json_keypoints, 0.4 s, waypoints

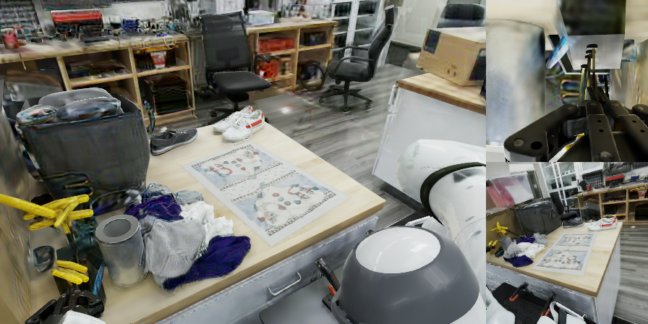R 383 628 89, 94 -17 -29, 18 98 0, 4. Camera -142 538 657, 72 -44 -53, -52 -85 0
{"arm": {"points": [270.0, 648.1, 123.4, 381.0, 615.8, 89.1, 385.3, 639.6, 89.2]}}

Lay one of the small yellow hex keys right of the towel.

{"arm": {"points": [250.0, 648.0, 171.5, 360.8, 616.4, 136.5, 364.6, 636.1, 136.5]}}
